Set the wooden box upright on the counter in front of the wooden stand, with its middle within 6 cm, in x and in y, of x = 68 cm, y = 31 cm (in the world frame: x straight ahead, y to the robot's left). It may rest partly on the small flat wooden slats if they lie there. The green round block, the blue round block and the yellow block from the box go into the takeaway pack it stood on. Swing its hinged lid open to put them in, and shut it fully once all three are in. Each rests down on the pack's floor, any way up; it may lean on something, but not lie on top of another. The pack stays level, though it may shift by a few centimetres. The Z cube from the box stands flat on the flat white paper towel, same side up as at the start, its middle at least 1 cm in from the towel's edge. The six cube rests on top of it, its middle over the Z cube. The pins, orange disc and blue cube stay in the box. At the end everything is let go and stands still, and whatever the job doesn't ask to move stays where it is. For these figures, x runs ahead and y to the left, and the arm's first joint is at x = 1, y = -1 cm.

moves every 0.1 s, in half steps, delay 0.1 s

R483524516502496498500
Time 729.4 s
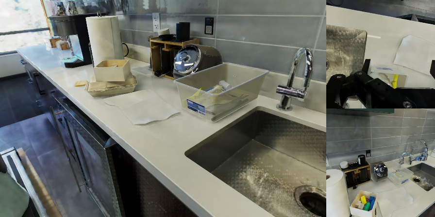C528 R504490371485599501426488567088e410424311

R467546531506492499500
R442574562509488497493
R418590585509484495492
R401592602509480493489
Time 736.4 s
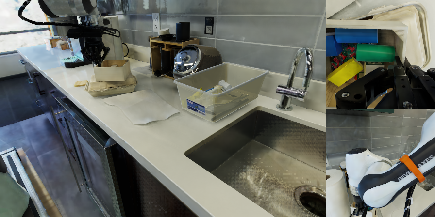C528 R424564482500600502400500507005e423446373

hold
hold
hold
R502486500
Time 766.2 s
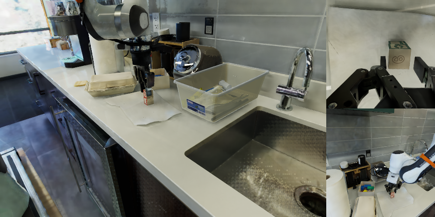C528 R480580442503600502549500413046e446442354

R483424505500548502500
R471436508501570504500
R458452508503584505500
R452470509509590505505
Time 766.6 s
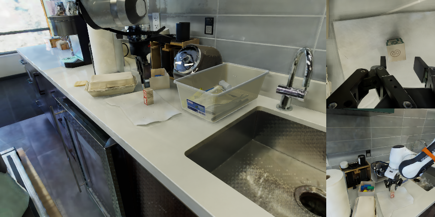C528 R479571443504600502527501404046e442438352

R450480507514592504505
R454486507519592507507
R456490509525592508500
R456490511529592510507
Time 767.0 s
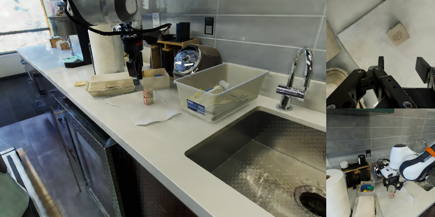C528 R472569445504600507481507402053e437436351

R456492511533592511500
R454494511533592511508
R452494511535590511500
R448496512534590513508
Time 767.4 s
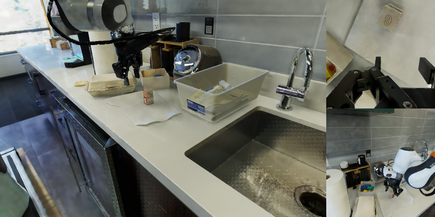C528 R466570448505598520438519424062e433434350

R445498514534590517500
R443502516537584524508
R440504519538580528505
R453504517532558527506
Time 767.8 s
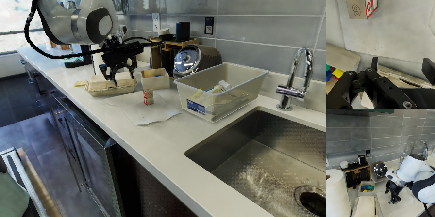C528 R457571450508593535410522462071e429433351

R463508517527538524500
R473512518523518524500
R481514519521506523500
R480518525524498526500
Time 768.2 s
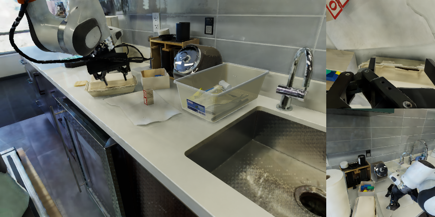C528 R450571451506589544403515482075e431434352

R473520532530492529500
R466522539532490529500
R461524545534490529500
R469516542527494522500
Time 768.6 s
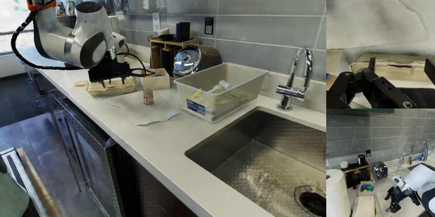C528 R446574453493583555402505480075e448441350

R482506538520496513500
R495496534513496506500
R501488531510496500500
R506486527509496497500
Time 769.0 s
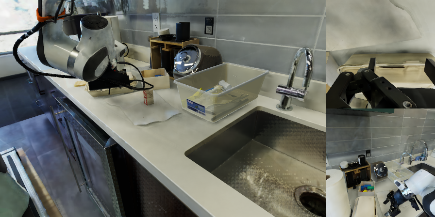C528 R442578454486579560402498479075e459448350

R509486524507496497500
R507492517
R506496511
R503502505
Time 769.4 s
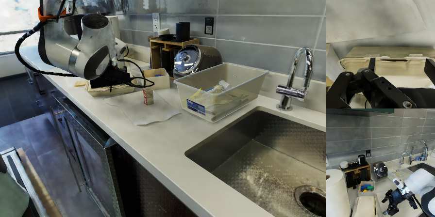C528 R442576457486577562402500478075e459449350

hold
R498504498
hold
hold
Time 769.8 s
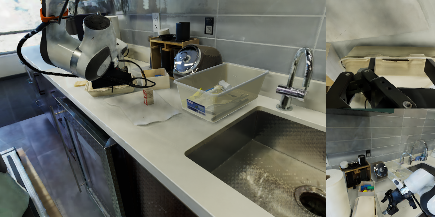C528 R443576458486577563403500478075e461450350

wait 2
R500522498
R500546498
R500570502
R500584510
R496574526
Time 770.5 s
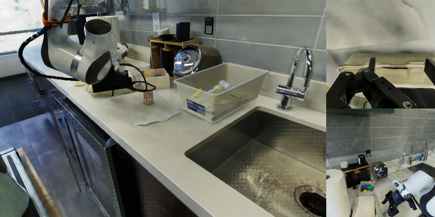C528 R443580457485577562403500477075e462452352

R494560540
R495538546
R499522548
R502512543
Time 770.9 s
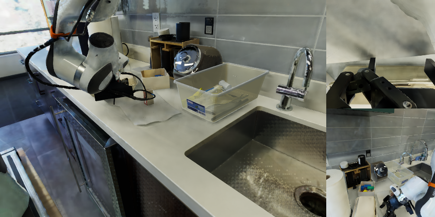C528 R441589460483577562403498476075e464460358

R502508537
R505510523
R504512513
R505512505
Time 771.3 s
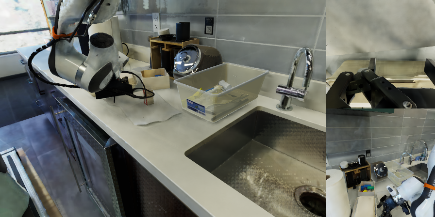C528 R440589466484576563403499476075e463461362

R508512501
R508502501
R506492501
R504480501
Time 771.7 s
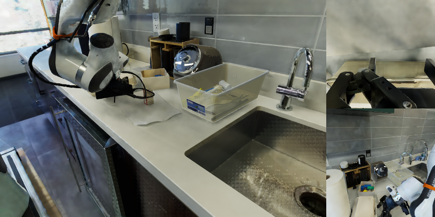C528 R440589466484576563403499477075e463462362

R502472500
R502462500
R500458498
R501454496
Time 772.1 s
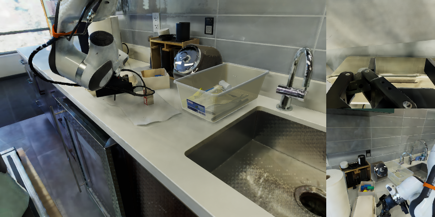C528 R440586468485575564403500476075e462460362

R501454494
R499454494494504501500
R497454491494504501500
R495452493494504501500
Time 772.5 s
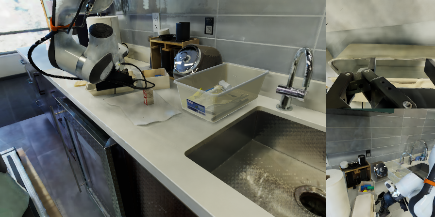C528 R441581470485575564403501475075e461457360

R495452495493504503500
R494450499493504503500
R494450501494504501500
R495450507494506501500
